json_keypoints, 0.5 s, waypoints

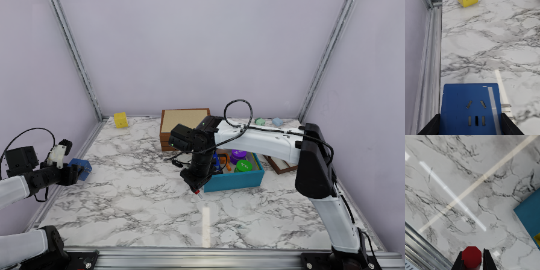R 199 17 109, -3 15 -99, 74 -66 -12, 15. L 289 468 97, 81 -5 -59, -13 -99 -9, 58. Camera -180 1 658, 76 -1 -64, 0 -100 1
{"right": {"points": [202.0, -0.4, 228.1, 185.7, 29.0, 111.5, 211.8, 5.7, 107.3]}, "left": {"points": [192.1, 474.2, 167.5, 284.1, 429.1, 93.7, 294.3, 506.5, 100.8]}}

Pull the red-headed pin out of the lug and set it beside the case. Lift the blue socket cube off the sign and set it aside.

{"right": {"points": [199.7, 14.9, 192.7, 184.2, 20.1, 73.4, 197.4, 5.1, 72.8]}, "left": {"points": [190.5, 474.2, 151.1, 281.5, 429.6, 78.4, 292.2, 496.3, 82.5]}}
